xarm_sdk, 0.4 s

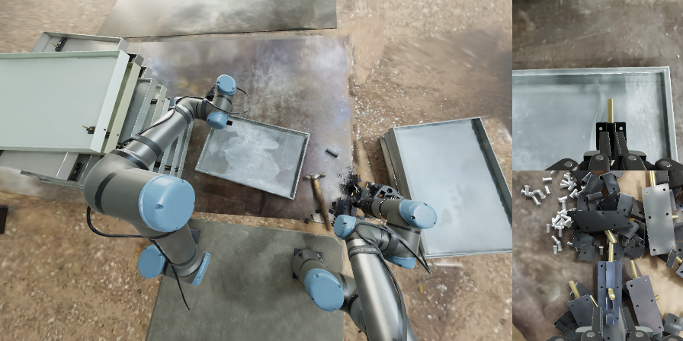R 324 -521 80, 9 -2 -100, -40 -92 -2, 17. L 717 213 87, 7 35 -93, 98 -18 1, 8. Camera 281 -87 836, 20 9 -98, 12 -99 -6
right.set_servo_cartesian([324.2, -521.5, 80.1, -179.1, -5.2, -23.6])
right.set_gripper_position(169)
left.set_servo_cartesian([717.1, 212.7, 86.8, 179.2, -20.8, 80.1])
left.set_gripper_position(73)

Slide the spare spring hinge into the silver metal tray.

right.set_servo_cartesian([323.3, -523.3, 73.6, -179.0, -5.2, -23.7])
right.set_gripper_position(165)
left.set_servo_cartesian([725.4, 240.1, 39.0, 179.7, -20.9, 80.1])
left.set_gripper_position(0)
